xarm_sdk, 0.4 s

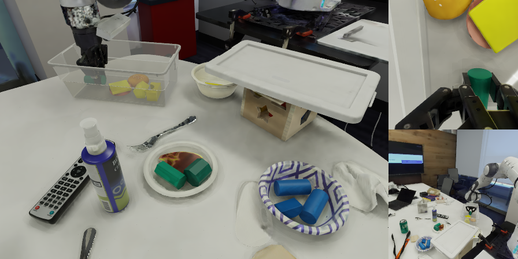R 599 -292 27, 0 1 -100, 80 60 0, 27. Camera 844 420 405, -51 -57 -65, -74 67 0
arm.set_servo_cartesian([599.1, -291.8, 27.4, 179.9, -0.5, 126.9])
arm.set_gripper_position(266)

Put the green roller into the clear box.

arm.set_servo_cartesian([600.2, -291.6, 27.0, 179.8, -0.3, 127.0])
arm.set_gripper_position(40)
